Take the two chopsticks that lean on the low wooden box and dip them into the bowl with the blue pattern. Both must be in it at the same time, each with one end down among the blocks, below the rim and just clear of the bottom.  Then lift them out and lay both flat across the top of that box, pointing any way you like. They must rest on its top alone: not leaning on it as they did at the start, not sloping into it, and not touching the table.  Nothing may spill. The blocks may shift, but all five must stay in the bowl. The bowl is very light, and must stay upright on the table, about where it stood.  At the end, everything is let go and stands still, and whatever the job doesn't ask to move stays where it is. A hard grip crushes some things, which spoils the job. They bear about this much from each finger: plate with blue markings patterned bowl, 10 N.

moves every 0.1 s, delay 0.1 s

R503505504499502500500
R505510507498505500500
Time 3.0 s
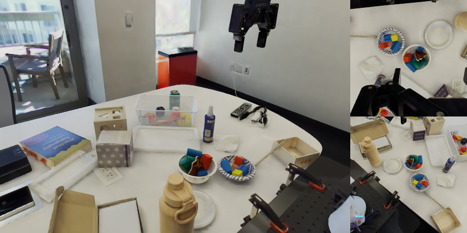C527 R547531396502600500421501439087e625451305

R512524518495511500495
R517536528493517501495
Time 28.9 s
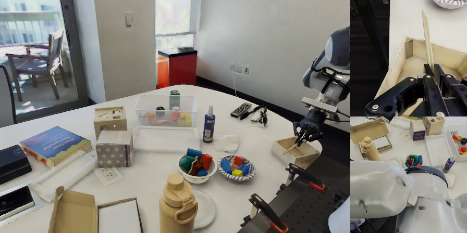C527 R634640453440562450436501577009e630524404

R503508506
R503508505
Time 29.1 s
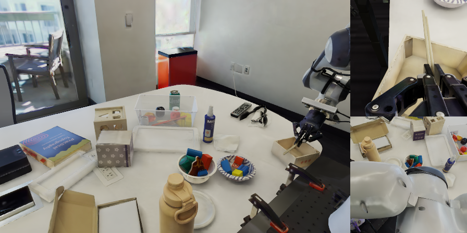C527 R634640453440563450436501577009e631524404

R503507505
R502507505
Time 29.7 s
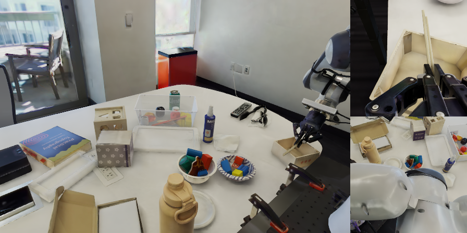C527 R635642454440564451437500578009e631526404

hold
hold
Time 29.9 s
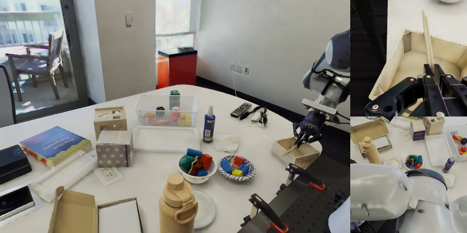C527 R635642454440564452437500578009e631526404

hold
R500499500500500500517
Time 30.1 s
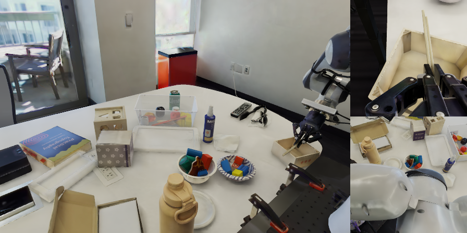C527 R635642454440564452437500578009e631526404

R500499500500500500517
R500499500500500500516
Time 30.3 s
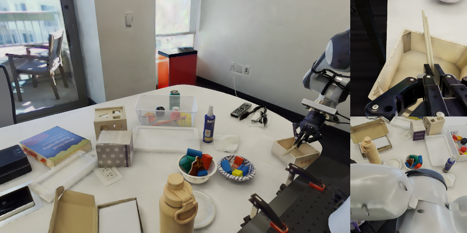C527 R635642454440564452437500578013e631526404

R500499500499500500509
hold
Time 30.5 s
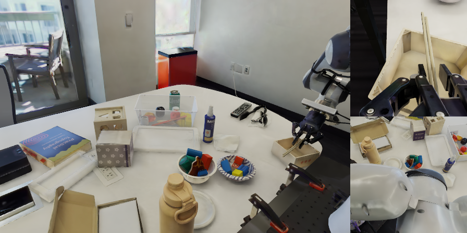C527 R635642454440564452437500578026e631526404

hold
hold
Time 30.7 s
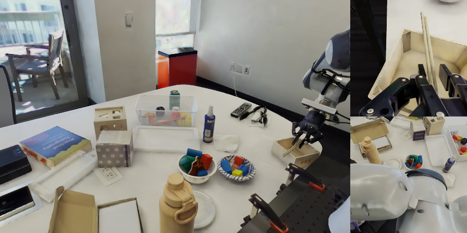C527 R635642455440564452437500578026e631526404

hold
R499500498
R499499498
hold
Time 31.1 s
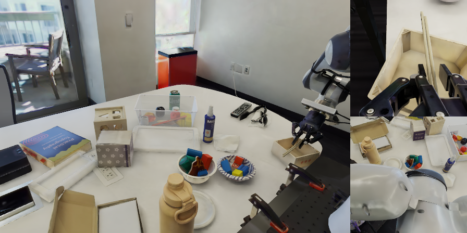C527 R635643454440564451437500578026e631526404

hold
hold
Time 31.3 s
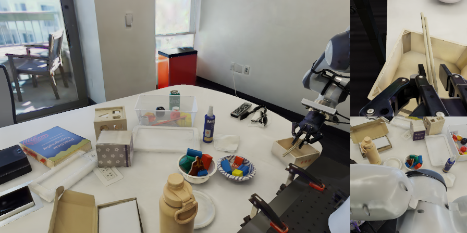C527 R635642454440563451437500578026e631526404

R501494500
R501488499
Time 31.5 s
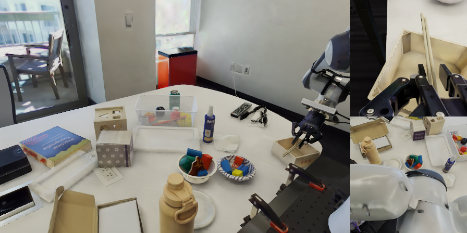C527 R635642454440563451437500578026e631526404

R503474501500500500511
R505459502500500499511
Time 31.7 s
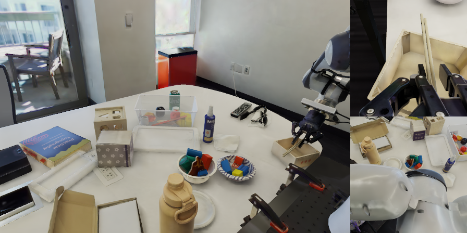C527 R635642455440563451437500578027e631526404

R510447505501500499523
R513440507501500499514
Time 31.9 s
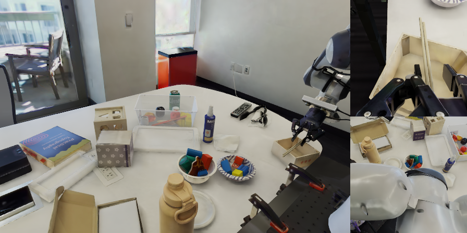C527 R635637456440563451437500578037e631524403

R513445504500500499521
R512453502499500499512
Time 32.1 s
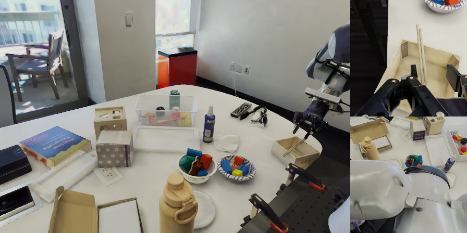C527 R637629458440564452437499578048e632520403

R509467499499500500511
R506478498499500500506
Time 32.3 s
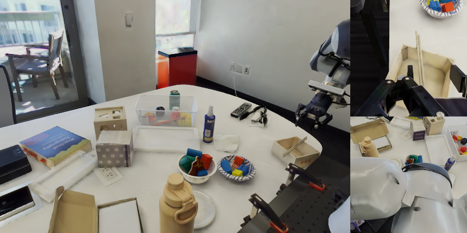C527 R639621459440564452437500578059e632517402

R504488496
R502494496
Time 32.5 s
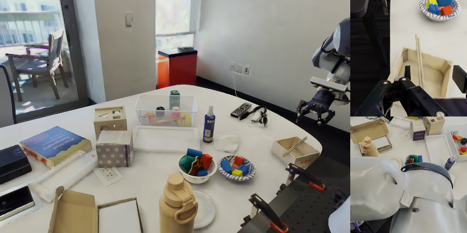C527 R640619459439563452438499578062e633516402

R501496496
R501496496
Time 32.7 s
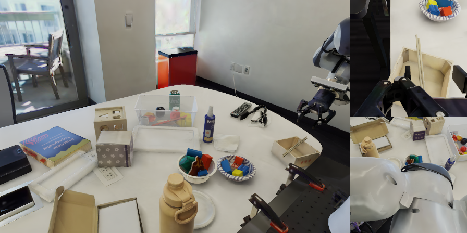C527 R640619459439563452437500578062e633516402

R501496497
R501496497
R501496497
R500496498
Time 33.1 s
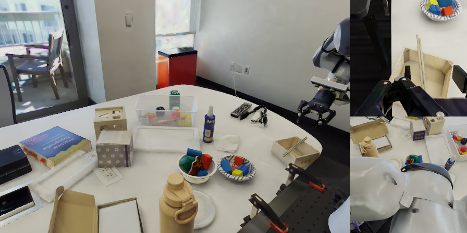C527 R640619459440563451437500578062e633516402

R499496498
R498497498
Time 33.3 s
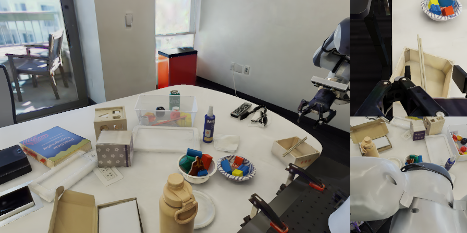C527 R641618459440564451437500578062e633515402

R498498498
R498500498
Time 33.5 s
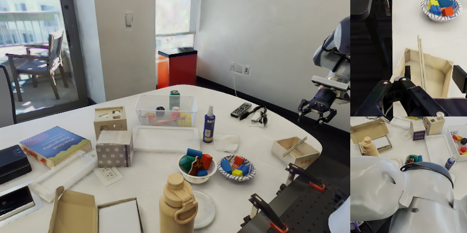C527 R641618459440563451437500578062e633515402

R498501499
R498501500
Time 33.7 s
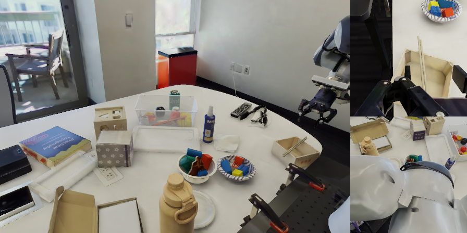C527 R640618458440563451437500578062e633514402

R499502501
R500502501
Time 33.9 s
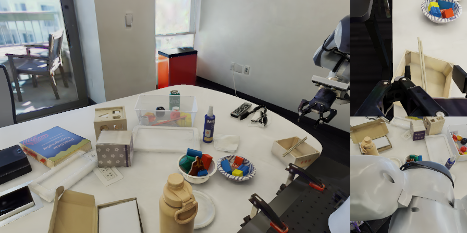C527 R640618458440563451437500578062e633514402

R501502502
R501501502
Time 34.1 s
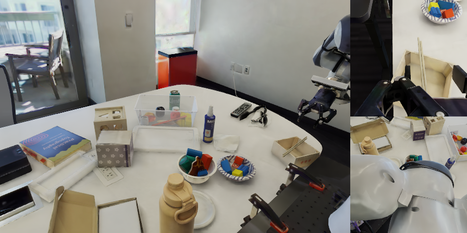C527 R640618458440563451437501578062e633514402

R501501502
R501501502
R501501501
hold
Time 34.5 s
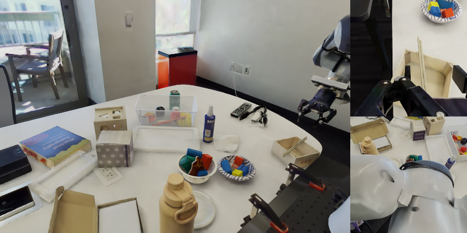C527 R640618458440563451437500578062e633514402

hold
hold
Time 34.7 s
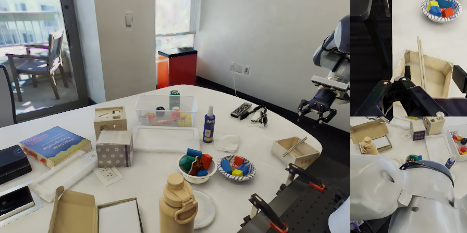C527 R640618459440563451437500578062e633514402

hold
hold
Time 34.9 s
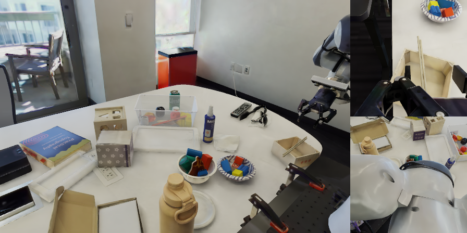C527 R640618459440563451437500578062e633514402

hold
hold
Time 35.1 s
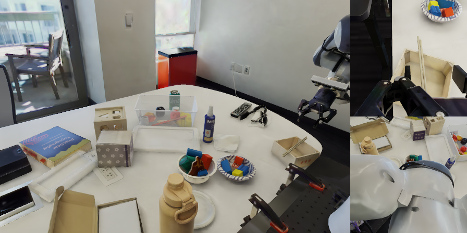C527 R640618459440563451437500578062e633514402

hold
hold
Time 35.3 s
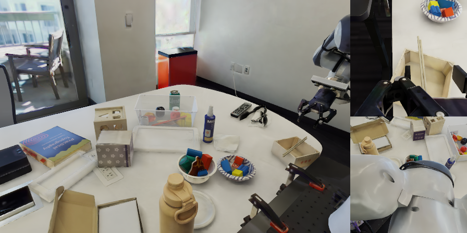C527 R640618459440563451437500578062e633514402

hold
hold
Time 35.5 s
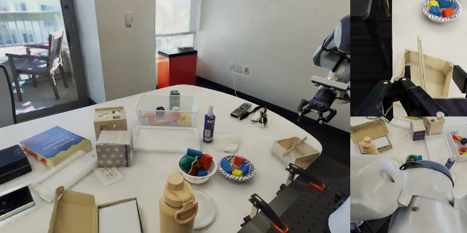C527 R640618459440563451437500578062e633514402

hold
hold
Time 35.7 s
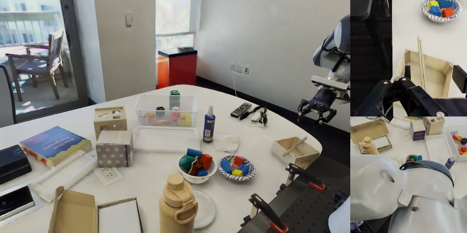C527 R640618458440563451437500578062e633514402

done
